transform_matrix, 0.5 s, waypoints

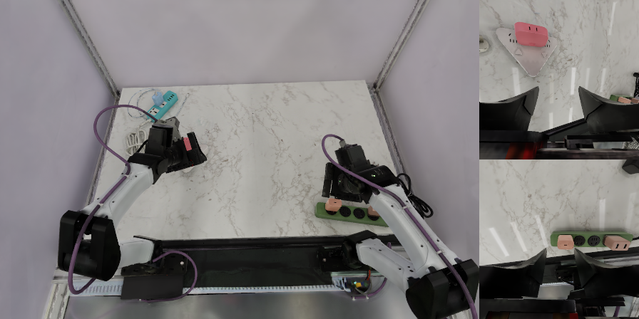R 177 -261 123, 45 -2 -89, -17 -98 -6, 59. L 305 192 132, 63 -28 -73, 3 -92 39, 85. Camera -193 18 956, 52 2 -86, -1 -100 -3
right matrix: 0.877 -0.169 0.451 0.177 -0.180 -0.984 -0.019 -0.261 0.447 -0.065 -0.892 0.123; gripper: 0.059
left matrix: 0.779 0.032 0.626 0.305 0.267 -0.921 -0.285 0.192 0.567 0.389 -0.726 0.132; gripper: 0.085

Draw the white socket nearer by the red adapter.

right matrix: 0.864 -0.168 0.475 0.181 -0.145 -0.986 -0.083 -0.272 0.482 0.003 -0.876 0.133
left matrix: 0.776 0.009 0.630 0.380 0.031 -0.999 -0.023 0.235 0.629 0.038 -0.776 0.142
